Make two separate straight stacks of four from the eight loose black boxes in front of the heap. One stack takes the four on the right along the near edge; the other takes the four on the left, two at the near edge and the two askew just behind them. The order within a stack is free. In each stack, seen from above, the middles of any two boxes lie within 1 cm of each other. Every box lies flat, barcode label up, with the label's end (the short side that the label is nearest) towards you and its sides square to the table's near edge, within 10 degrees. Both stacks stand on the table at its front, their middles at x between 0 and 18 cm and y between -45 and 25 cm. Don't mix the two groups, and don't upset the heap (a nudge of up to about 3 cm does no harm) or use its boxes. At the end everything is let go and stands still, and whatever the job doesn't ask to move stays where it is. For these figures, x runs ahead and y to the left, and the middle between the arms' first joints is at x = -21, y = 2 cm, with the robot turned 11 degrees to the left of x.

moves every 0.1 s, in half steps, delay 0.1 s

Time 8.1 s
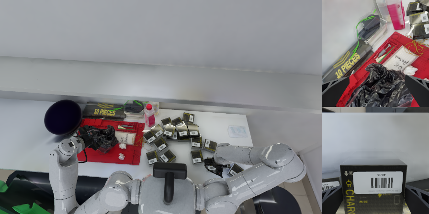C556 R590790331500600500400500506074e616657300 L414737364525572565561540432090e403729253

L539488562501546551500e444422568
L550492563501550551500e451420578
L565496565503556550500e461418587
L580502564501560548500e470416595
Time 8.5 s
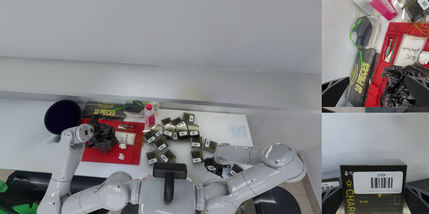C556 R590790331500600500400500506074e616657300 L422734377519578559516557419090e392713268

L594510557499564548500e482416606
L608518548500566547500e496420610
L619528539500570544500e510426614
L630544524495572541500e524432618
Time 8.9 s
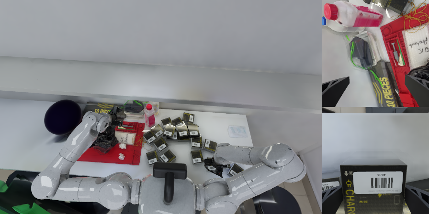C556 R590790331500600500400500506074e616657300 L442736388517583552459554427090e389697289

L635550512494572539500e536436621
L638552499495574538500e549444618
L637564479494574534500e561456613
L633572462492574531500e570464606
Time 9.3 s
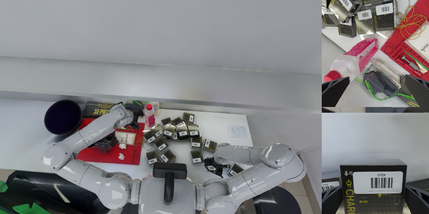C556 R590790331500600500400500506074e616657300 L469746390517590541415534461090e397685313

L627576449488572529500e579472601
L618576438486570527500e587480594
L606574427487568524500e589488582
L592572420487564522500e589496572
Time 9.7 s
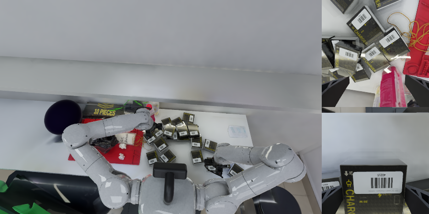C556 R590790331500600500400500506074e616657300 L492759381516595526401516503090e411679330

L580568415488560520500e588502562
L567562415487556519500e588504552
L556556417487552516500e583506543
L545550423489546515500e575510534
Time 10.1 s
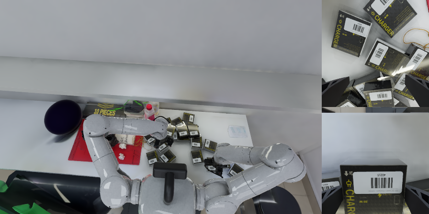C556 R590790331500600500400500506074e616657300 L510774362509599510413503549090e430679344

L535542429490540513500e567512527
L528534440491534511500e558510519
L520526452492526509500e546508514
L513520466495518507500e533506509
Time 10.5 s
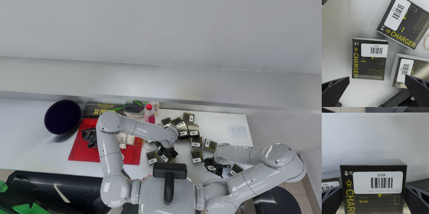C556 R590790331500600500400500506074e616657300 L516781349502600502429500571090e443681349

L508512478497510503500e519504505
L504506492e507502502
hold
hold
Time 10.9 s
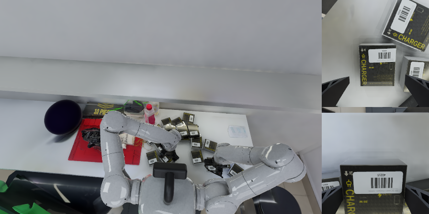C556 R590790331500600500400500506074e616657300 L518783346500600500434500575090e447682350

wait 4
L500510500
L498520501
L497526500e521484500
L500528500e528476500
L496522508
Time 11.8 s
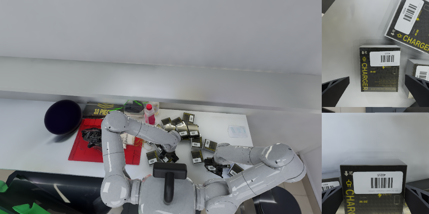C556 R590790331500600500400500506074e616657300 L518788345501600499434502575090e449681350

L498524507
L498526501e524490501
L500526500e530484498
L498522507
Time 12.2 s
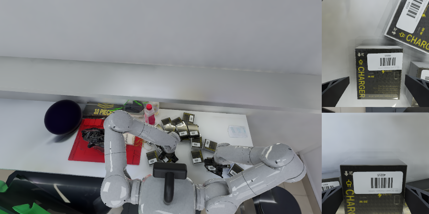C556 R590790331500600500400500506074e616657300 L518793345501600499434501575090e453680351

L498524504
L499520498e523490499
L500512497e529480497
L500506506
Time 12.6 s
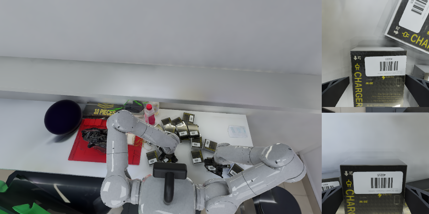C556 R590790331500600500400500506074e616657300 L518798346501600499434501575090e457680351

L500506503
L501512502
L500516500e526490497
L500510500500500500460e527480495
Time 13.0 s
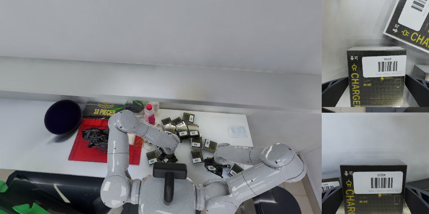C556 R590790331500600500400500506074e616657300 L518800346501600499434501575090e459679351

L497500505503502503460
L501498504503500500460
L501498502502500499460
L500494500500492500460e510482494
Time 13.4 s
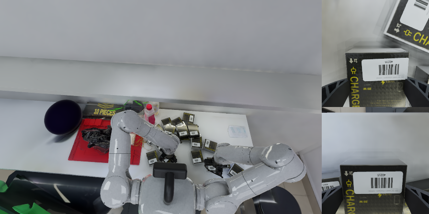C556 R590790331500600500400500506074e616657300 L518800346500600500435500576073e463676350

L500490500500484500460e512478493
L501492502503478500490
L500498497500472500490
L502500493500470500490
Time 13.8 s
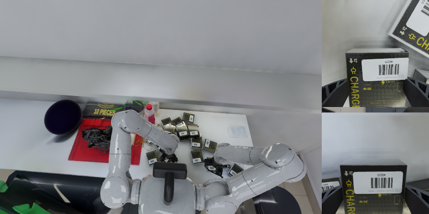C556 R590790331500600500400500506074e616657300 L518799346500600500425500566073e464674349

L503500495500468500490
R499508498 L505498493500468500490e509494498
R499518498 L503498495500468500490e510492497
R499522498 L502498496500470500490
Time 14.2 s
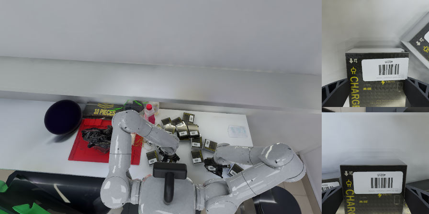C556 R590791331501600500400501506074e616658300 L518799345500600500411500545073e465675349

R500522500501498502490 L502500496500468500490
R500524500 L503500495500468500490
R499524498 L502500493500468500490
R499524498 L502498493499468498490e504496499
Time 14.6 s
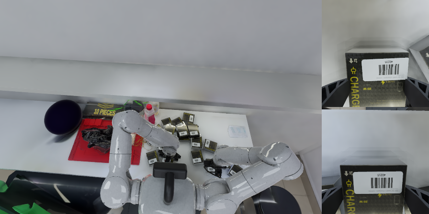C556 R590796331500600500400500505074e617661303 L519799344500600501403500522073e465675349

R500522500 L504498492499470498490e506494498
R500514500 L500498500501484502490
R500510503 L500504497
R500512503 L502508499
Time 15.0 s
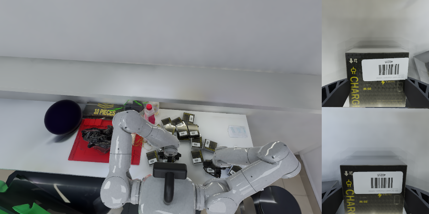C556 R590799330500600500400500505074e618664305 L519799343500600500400500506073e465675349

R500508503500500500517 L502506499500500500517
R501502502500500500517 L500502500500500500517e513488494
R501486502500500500514 L501484502502500499513e508476491
R501472502 L498468504
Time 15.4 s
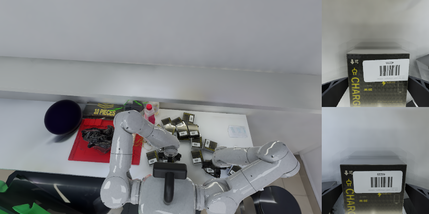C556 R590800331500600500400500505088e618665305 L519800343500600499400500506087e466674349

R497460500 L501458502
R499456498 L501454502
R499474498 L500470503
R499492498 L500488503
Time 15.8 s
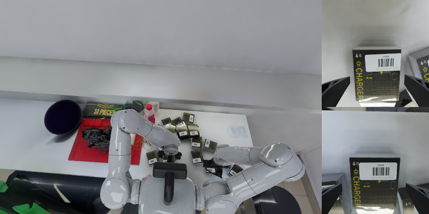C556 R590792331500600501400500504089e617659301 L519793343500600500400500506088e465669347

R497500497
hold
hold
hold
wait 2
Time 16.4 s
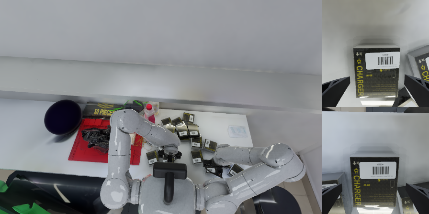C556 R590792331500600501400500505089e617658300 L519792343500600500400500506088e464668347

R510500512501498502500e502500499
R538494542503492503500e505502491
R578486571504486502500e511504483
R606478576503488497500e515506477
R611474558500494494500e513506478
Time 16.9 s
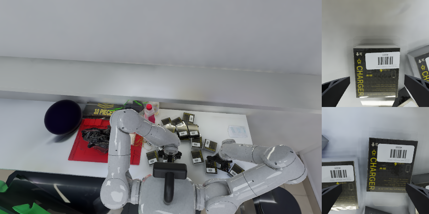C556 R600790339498600500400498497089e618658298 L519792343500600500400500506088e464668347

R581480534e508504485
R538492515e504502492
R511498504
R504498502
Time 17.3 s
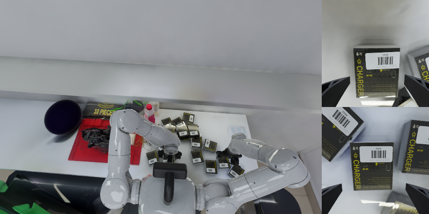C556 R612787345499600500400499496089e619659296 L519792343500600500400500506088e464668347

R504500502
hold
hold
hold
hold
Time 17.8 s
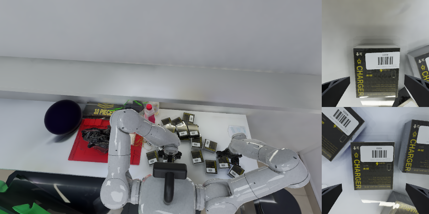C556 R612787345499600500400499496089e619659296 L519792343500600500400500506088e463667346

L459496511500486503500e476486494
L379482523501458504500e421452475
L330470518501436502500e378432451
L366470502500446497500e392446449
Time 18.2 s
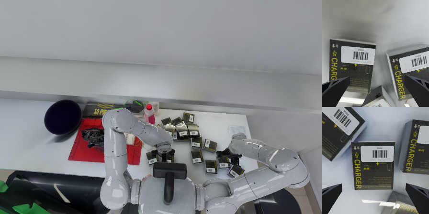C556 R613787345499600500400499495089e619659295 L508790345499600500400499492088e457664345

L442482499500476497500e448476473
L487494503502494499500
hold
hold
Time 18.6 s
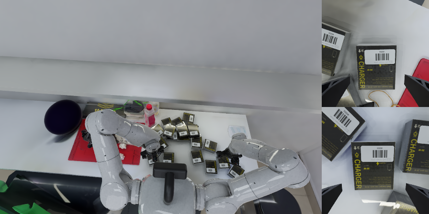C556 R613787345499600500400500495089e619659295 L492787345500600500405500469088e444657338

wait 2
R499504490
R502508480
R498510473497498500500
R498508473
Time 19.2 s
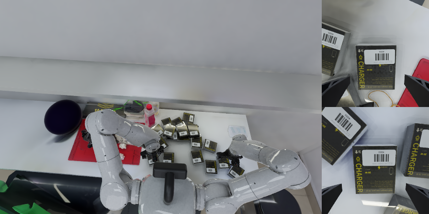C556 R613788343500600500400500495089e620659295 L491787345500600500405500469088e444657339

R497508474 L500510500
R498510473 L502520499
R498512476 L500526497
R498514478 L500528497
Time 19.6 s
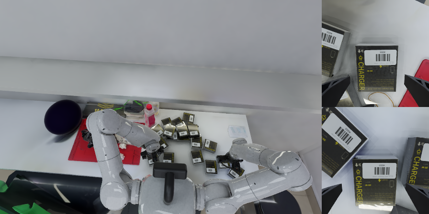C556 R614790338500600500400500495089e620659293 L492789345501600500405501469088e445659340

R497520487 L499528498
R496524495 L499526498
R497526500 L499526498
R498526501 L500526497
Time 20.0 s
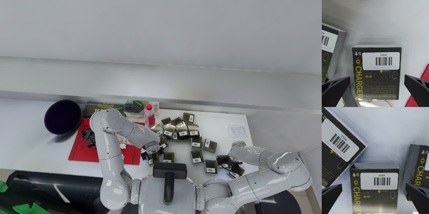C556 R613794336500600500400500495089e621661293 L492794345500600500405501469088e446662342

R497520500 L500520497
R497512500 L499514498
R498508501 L500510500
R500508500 L500510500
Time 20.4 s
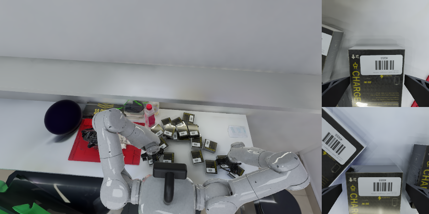C556 R613798336500600500400500495089e623665295 L491798345500600500405500469088e448665344

R500512500 L500514500
R498516501 L500518500
R497510500500500500460 L502510499500502500460
R497502500500500500460 L502504499500502500460
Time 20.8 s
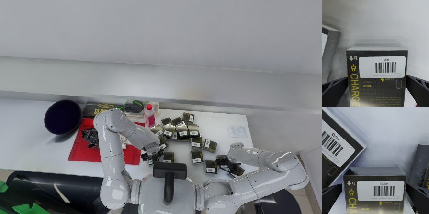C556 R613800336500600500400500495082e624667296 L491800345500600500405500469081e448666345

R497500500500500500460 L500500500500500500460
R497500500501500502460 L499500498500500500460
R497482500501500502460 L500482500500500500460
R497462500500500500460 L500464500498500501460
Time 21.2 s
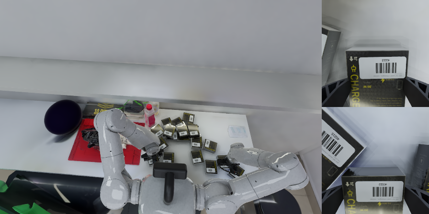C556 R614800336500600500400500495073e623666295 L491800345500600500405500469073e448666345

R489438496 L517440501500506500490
R481426493 L530426501502512499490
R466434487500504500490 L549432503503518497490
R453446482500508500490 L564442504503524500490
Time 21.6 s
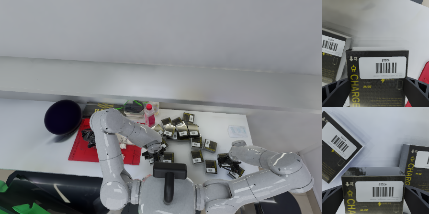C556 R611788335500600500400500496073e619657291 L495788344500600499403500474073e448659341

R440450475498508501490 L569448502503526500490
R437450475500508500490 L571450501502526499490
R460470487 L543472501500516500490
R486490496 L515492503
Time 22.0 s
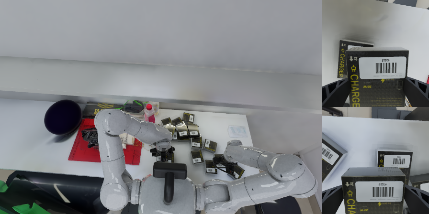C556 R600778331500600500400500501073e613648287 L508778344500600499400500491073e454654338

hold
hold
hold
hold
hold
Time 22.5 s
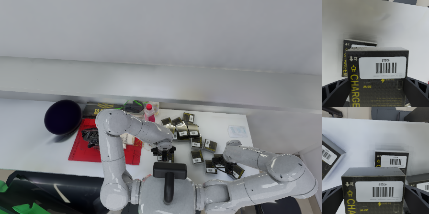C556 R599777330500600500400500501073e612647286 L509778344500600500400500492073e455653338

hold
R493510498 L507508499500504500490
R486518496500502500490 L516516500500506500490
R480522488 L518520500502506499490
R480522488 L518520500502506499490
